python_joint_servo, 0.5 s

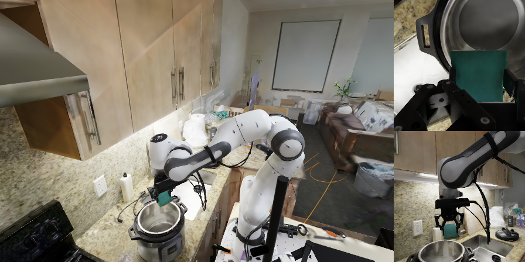R joints 10 -26 7 -143 -4 120 52, 405 101 425, 7 -11 -99, 54 84 -5, 60. Camera -11 709 1081, 34 -86 -39, -93 -37 0
arm.servo_j([0.174, -0.456, 0.120, -2.497, -0.078, 2.096, 0.904])
arm.gripper.move(0.060)

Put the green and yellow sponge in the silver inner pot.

arm.servo_j([0.236, -0.505, 0.214, -2.540, 0.004, 2.122, 1.042])
arm.gripper.move(0.019)
